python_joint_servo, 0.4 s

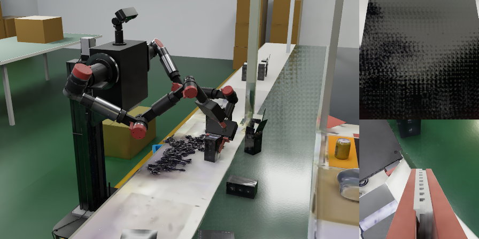R joints 149 -110 -89 -69 9 97 -31, 535 -29 192, 42 46 -79, 75 -66 1, 0. L joints -132 -114 92 -50 -32 87 -98, 486 4 50, -13 -75 -65, 99 -16 -1, 57. Camera 943 -1741 856, -32 88 -34, 94 34 0
right.servo_j([2.593, -1.921, -1.553, -1.209, 0.164, 1.686, -0.541])
right.gripper.move(0.000)
left.servo_j([-2.304, -1.996, 1.598, -0.865, -0.565, 1.523, -1.715])
left.gripper.move(0.057)

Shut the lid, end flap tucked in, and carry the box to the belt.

right.servo_j([2.563, -1.931, -1.531, -1.242, 0.141, 1.698, -0.574])
left.servo_j([-2.303, -2.001, 1.599, -0.901, -0.560, 1.552, -1.739])
left.gripper.move(0.064)
